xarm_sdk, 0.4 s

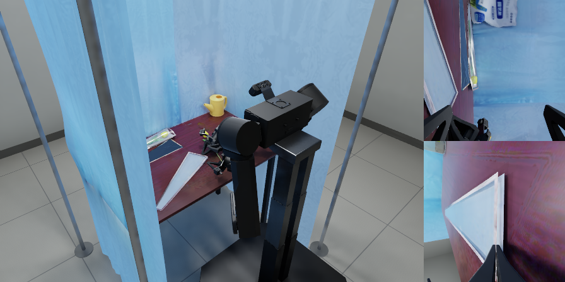R 453 13 21, -2 85 -53, 27 -50 -82, 1. L 310 86 128, 92 39 2, -2 -1 100, 99. Camera -641 853 1045, 64 -52 -56, -63 -77 0
right.set_servo_cartesian([452.7, 12.8, 21.5, -122.7, -12.5, 9.1])
right.set_gripper_position(5)
left.set_servo_cartesian([309.8, 85.9, 127.5, 88.8, 0.0, 112.9])
left.set_gripper_position(842)

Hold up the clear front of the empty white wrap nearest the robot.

right.set_servo_cartesian([443.8, 13.1, 45.9, -125.8, -13.7, 8.6])
right.set_gripper_position(1)
left.set_servo_cartesian([309.9, 85.9, 127.6, 88.8, 0.0, 112.9])
